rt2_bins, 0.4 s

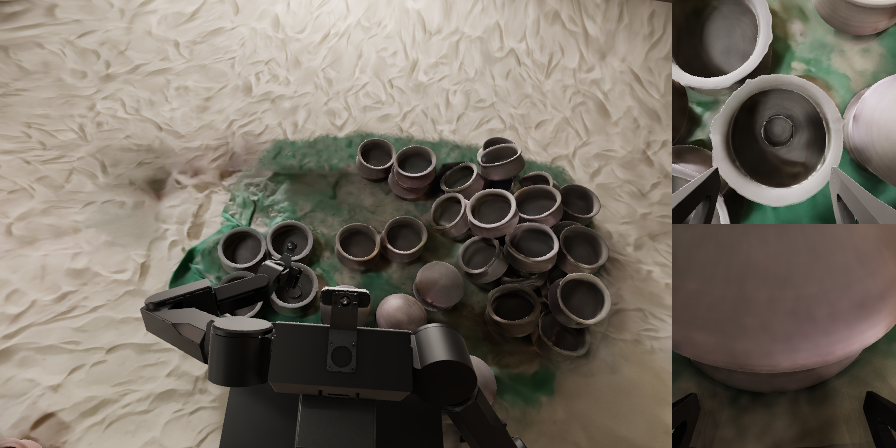R -15 -474 33, 83 13 -54, 16 -99 0, 100. L 370 178 253, 44 -17 -88, -38 -93 -1, 67. Camera -182 18 1498, 52 1 -86, 5 -100 2

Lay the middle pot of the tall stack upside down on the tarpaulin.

0 135 130 127 128 129 128 0 128 128 128 128 128 128 82
